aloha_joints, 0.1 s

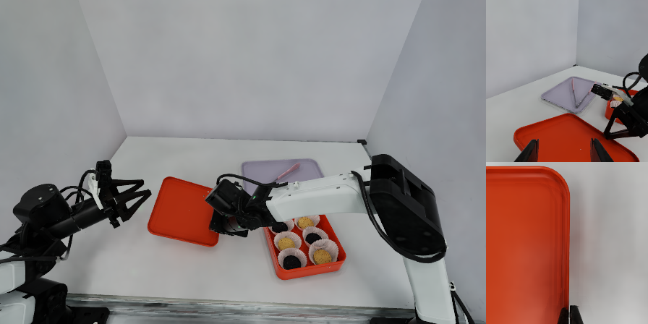R joints 66 121 85 -21 17 66, 250 59 72, 46 38 -80, 3 -91 -42, 1. L joints -13 39 8 31 38 -1, 235 244 223, 64 -77 -1, -77 -64 1, 42. Camera -167 -9 655, 76 1 -64, 3 -100 1
[-0.221, 0.686, 0.135, 0.544, 0.660, -0.009, 0.44, 1.160, 2.105, 1.489, -0.367, 0.289, 1.148, 0.01]

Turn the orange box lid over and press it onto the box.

[-0.221, 0.686, 0.135, 0.544, 0.660, -0.009, 0.44, 1.178, 1.994, 1.306, -0.047, 0.401, 1.273, 0.00]
